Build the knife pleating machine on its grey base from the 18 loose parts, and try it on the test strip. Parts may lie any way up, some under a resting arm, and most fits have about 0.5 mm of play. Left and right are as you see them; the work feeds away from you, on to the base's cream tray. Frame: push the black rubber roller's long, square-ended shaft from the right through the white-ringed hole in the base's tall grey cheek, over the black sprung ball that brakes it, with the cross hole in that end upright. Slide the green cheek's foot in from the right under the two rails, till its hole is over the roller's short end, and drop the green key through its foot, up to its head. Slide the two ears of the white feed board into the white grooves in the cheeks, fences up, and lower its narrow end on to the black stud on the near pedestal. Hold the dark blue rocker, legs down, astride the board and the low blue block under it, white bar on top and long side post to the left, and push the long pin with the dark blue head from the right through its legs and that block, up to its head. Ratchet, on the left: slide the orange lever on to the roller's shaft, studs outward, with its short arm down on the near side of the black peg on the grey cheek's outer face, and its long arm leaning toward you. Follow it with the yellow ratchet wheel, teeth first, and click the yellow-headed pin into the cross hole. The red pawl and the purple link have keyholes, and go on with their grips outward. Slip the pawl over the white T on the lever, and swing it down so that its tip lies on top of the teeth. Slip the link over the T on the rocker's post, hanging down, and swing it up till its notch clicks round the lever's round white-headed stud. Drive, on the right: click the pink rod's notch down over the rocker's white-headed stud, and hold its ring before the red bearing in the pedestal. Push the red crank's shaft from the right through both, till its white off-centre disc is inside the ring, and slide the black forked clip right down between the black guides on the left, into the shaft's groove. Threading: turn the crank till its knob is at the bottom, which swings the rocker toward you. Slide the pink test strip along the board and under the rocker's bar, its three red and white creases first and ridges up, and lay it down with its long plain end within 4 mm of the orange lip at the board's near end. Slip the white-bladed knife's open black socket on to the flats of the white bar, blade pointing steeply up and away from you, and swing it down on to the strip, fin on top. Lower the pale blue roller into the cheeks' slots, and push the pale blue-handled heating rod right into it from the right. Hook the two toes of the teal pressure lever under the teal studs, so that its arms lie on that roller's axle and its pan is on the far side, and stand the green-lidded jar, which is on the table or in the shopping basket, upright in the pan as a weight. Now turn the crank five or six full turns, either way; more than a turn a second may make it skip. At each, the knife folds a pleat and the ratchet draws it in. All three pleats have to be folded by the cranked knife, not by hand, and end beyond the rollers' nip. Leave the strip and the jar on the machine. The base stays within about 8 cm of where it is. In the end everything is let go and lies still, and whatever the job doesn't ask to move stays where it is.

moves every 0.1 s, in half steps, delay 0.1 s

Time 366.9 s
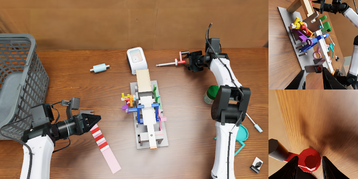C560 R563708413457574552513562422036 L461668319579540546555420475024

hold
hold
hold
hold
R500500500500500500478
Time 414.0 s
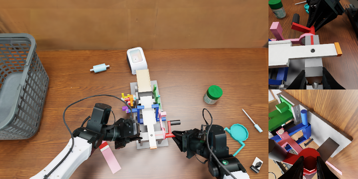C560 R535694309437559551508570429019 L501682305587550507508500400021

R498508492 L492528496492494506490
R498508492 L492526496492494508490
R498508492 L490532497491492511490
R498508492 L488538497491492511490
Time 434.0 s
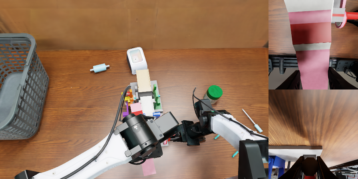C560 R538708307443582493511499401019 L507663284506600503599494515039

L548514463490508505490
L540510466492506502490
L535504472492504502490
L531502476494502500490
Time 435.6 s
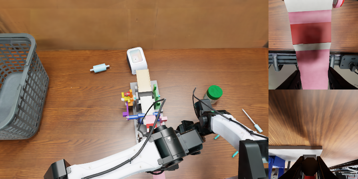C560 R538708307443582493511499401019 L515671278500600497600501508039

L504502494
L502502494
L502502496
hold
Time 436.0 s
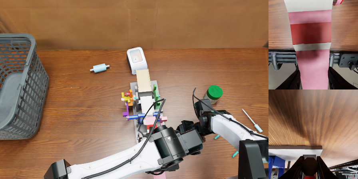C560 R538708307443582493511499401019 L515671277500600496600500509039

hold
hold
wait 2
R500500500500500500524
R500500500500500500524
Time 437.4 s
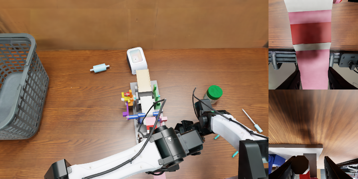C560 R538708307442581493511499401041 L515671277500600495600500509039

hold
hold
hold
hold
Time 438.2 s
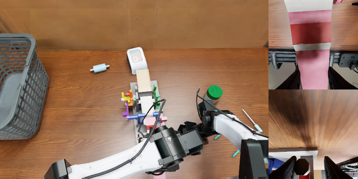C560 R544707305443581491507493400041 L515671277500600495600500509039

R575464516518484495500
R580480502521474487500
R584490490523468481500
R560492499521472483500
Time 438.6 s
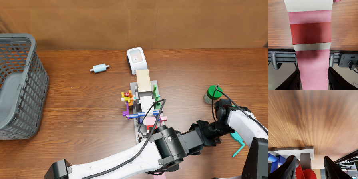C560 R556703303446583490511495401041 L515671277500600495600500509039

R566494498523472481500
R574492490519470481500
R589490483519468477500
R566492492517472481500
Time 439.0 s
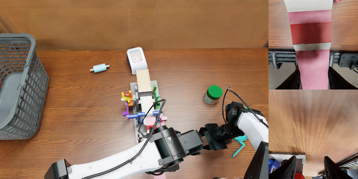C560 R566702300454588490521499402041 L515671277500600495600500509039

R570492492517472479500
R577492486517470479500
R591490481517468475500
R568492490513472481500
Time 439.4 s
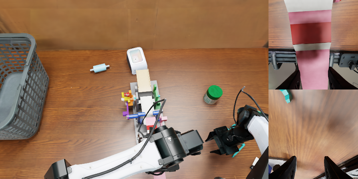C560 R577702296463592491530503405041 L515671277500600495600500509039

R569490488513470479500
R579490484513470479500
R593488479515470475500
R569490486511472479500
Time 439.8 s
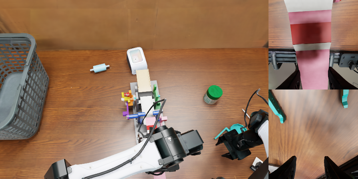C560 R587701292472596493539505408041 L515671277500600495600500509039

R571490486511470479500
R581488484511470477500
R595486481513468473500
R574486490511472479500
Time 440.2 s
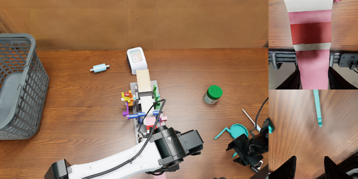C560 R597701288481598494549504413041 L515671277500600495600500509039

R573486488511470479500
R583488486511470477500
R593486481513470473500
R573484486509472479500
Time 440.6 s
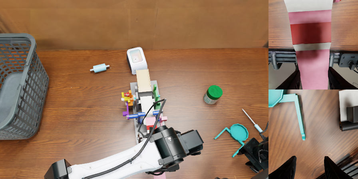C560 R608701284490600498557504418041 L515671277500600495600500509039

R561484489507472482500
R560486493507476482500
R560486493507478484500
R552484495505482486500
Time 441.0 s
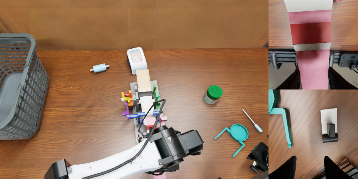C560 R615700281497600500564502423041 L515671277500600495600500509039

R546486498505484486500
R540488500505486488500
R538490500503488490500
R536488500503488490500
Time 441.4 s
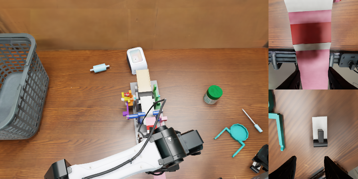C560 R619700280501600502568501427041 L515671277500600495600500509039

R538488500503490490500
R538490500503490490500
R532490502504492492500
R524492505502492494500
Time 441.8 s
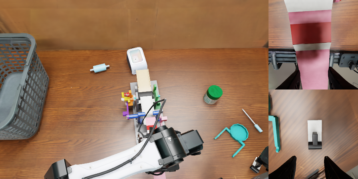C560 R622699279504600503570499429042 L515671277500600495600500509039

R520492505502494496500
R520492505502496496500
R520492505
R520494505
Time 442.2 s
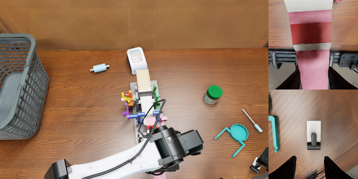C560 R623699279504600503571499430042 L515671277500600495600500509039

R514496505
R508500504
R504500502
hold
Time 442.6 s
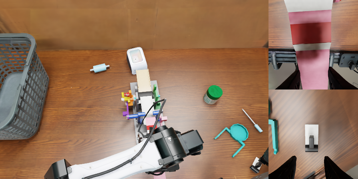C560 R625698280505600504572499431042 L515671277500600495600500509039

hold
hold
R502524502
R502544504
R492550498
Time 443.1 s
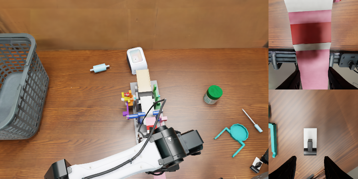C560 R628700282510599506572497431042 L515671277500600495600500509039

R474556491497500510500
R474550491496500508500
R475546491496500508500
R474540491496500508500
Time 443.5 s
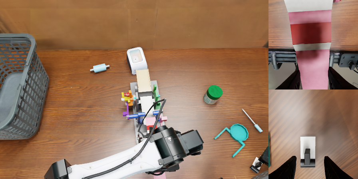C560 R629706282509599506572497431042 L515671277500600495600500509039

R474536491496500508500
R474534491496500508500
R474534491496500508500
R474534491496500508500
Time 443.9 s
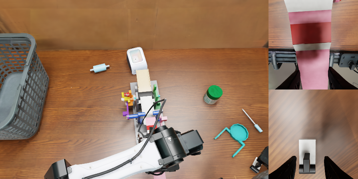C560 R629709282509599506572497431042 L515671277500600495600500509039

R474534491496500508500
R474528491496500508500
R472524492496500508500
R474518491496500508500
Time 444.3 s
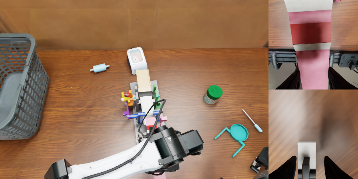C560 R629711282509599506572497431042 L515671277500600495600500509039

R474518491496500508500
R474516491496500508500
R474516491496500508500
R480512493496500506500
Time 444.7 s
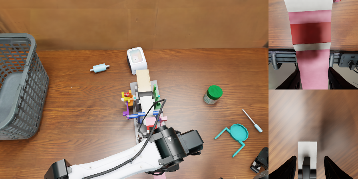C560 R627712281508600505572498431042 L515671277500600495600500509039

R486508497
R492504498
R494502498
R496502500
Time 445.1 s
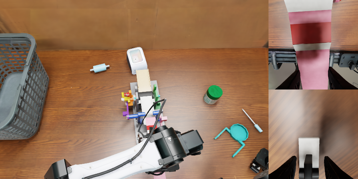C560 R626713281506600504572498431042 L515671277500600495600500509039

hold
hold
hold
hold
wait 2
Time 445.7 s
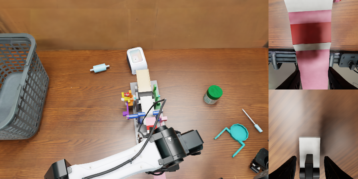C560 R626713281506600504572498431042 L515671277500600495600500509039

R500500500500500500466
R500500500500500500466
R500500500500500500484
R502494502
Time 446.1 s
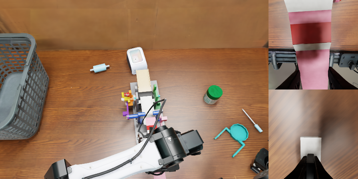C560 R626713280506600503572498431010 L515671277500600495600500509039

R500494502
R502494502
R502494502
R502494502
R502494502
R502494502
R502494502
R502494502
R504496502
R506496504
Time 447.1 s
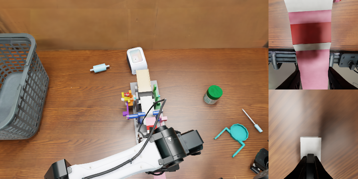C560 R626713280506600503572498431010 L515671277500600495600500509039

R506496504
R506496504
R506496504
R506496502
R506496504
R504496504
R504496504
R504496502
R504496502
R504496502
R504496502
R502498502
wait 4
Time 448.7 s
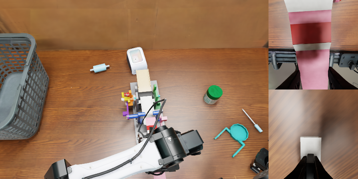C560 R626713280506600503572498431010 L515671277500600495600500509039

R502482500500500500490
R502464500500500500490
R504450502502500498491
R506448504
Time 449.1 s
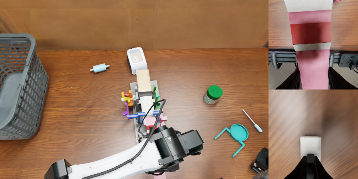C560 R625708280505600503572498431010 L515671277500600495600500509039

R477460513506492506491
R449472523511486513491
R435480527513484517491
R426480538515480519491
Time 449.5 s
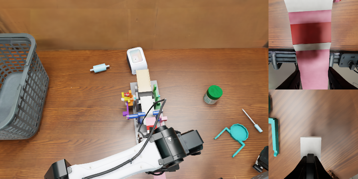C560 R620701282500600507574504433010 L515671277500600495600500509039

R418482538515478521491
R420486536515478521491
R416486535515480523491
R410488533513480525491
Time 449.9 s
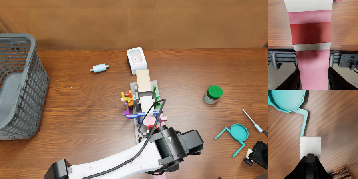C560 R609697288491599514580515442010 L515671277500600495600500509039

R412490531513480525491
R409490529513482527491
R405490527512482529491
R407492527512482529491
